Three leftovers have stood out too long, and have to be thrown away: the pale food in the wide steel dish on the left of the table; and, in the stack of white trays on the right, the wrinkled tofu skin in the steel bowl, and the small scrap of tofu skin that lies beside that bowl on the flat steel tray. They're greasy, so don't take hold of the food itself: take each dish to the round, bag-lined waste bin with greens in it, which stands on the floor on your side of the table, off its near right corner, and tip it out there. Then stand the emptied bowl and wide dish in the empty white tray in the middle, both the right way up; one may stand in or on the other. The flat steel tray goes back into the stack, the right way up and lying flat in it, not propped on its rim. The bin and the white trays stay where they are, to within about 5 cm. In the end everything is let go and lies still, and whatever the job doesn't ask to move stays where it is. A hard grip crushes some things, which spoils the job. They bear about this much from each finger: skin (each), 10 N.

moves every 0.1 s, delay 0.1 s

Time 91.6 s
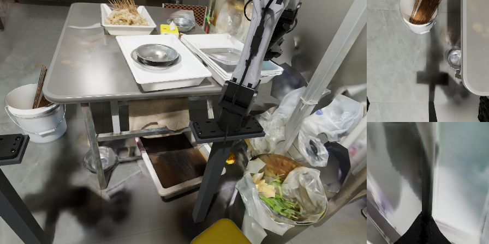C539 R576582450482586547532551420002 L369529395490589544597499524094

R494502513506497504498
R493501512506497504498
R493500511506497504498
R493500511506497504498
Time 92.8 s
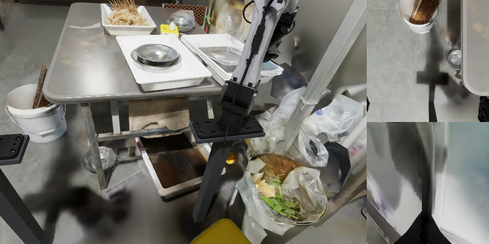C539 R575584452480584550532554422002 L369529395490589544597499524094

R498495502
R499496502
R500496502
R500496502
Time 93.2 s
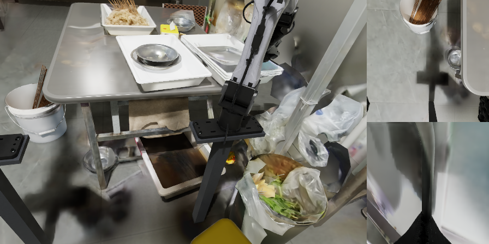C539 R574584452478584550532554423002 L369529395490589544597499524094

R501496502
R501497501
R501497501
R501497501
R501497501
R502497501
R501497501
R501497501
R501497501
R502506500498500498507
R502514499496500497500
R503519498494500496500
R503523497493500496500
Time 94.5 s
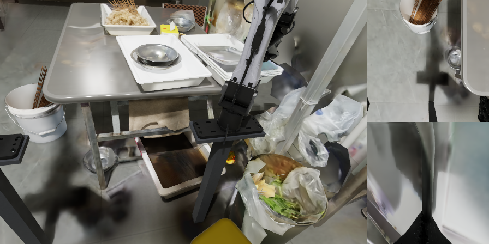C539 R574584453478584550532555423002 L369529395490589544597499524094

R505526497492500495500
R506527494491501495500
R506529492489501495500
R506530489488502495500
